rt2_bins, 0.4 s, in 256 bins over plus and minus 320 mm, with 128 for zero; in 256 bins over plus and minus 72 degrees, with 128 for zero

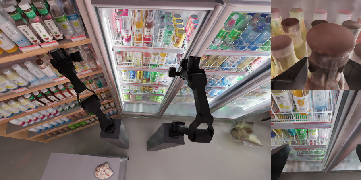R 351 -228 418, 75 1 -66, 0 -100 -2, 85. L 406 556 439, 83 42 -38, 46 -89 2, 37. Camera -164 39 1012, 50 3 -86, 7 -100 0

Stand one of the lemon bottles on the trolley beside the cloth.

0 128 128 128 128 128 128 4 122 125 129 127 130 128 255
